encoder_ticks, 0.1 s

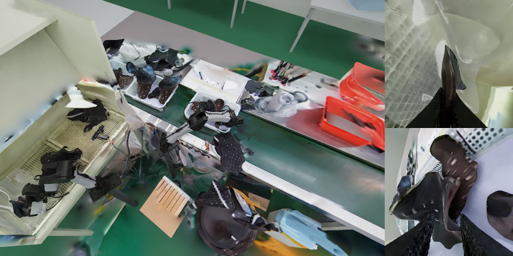R joints -112 144 123 -74 -57 -26, -42 -719 137, 80 -27 -54, -59 -15 -79, 36. L joints 64 96 34 31 -12 -97, 155 624 133, 18 84 -51, 11 50 86, 11. Camera -562 -57 1315, 40 -31 -86, -61 -80 0
775,3692,3452,1203,1401,1751,36,2777,3141,2438,2400,1906,945,11

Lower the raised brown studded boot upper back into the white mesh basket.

775,3692,3452,1203,1401,1751,36,2783,3164,2463,2422,1869,937,0
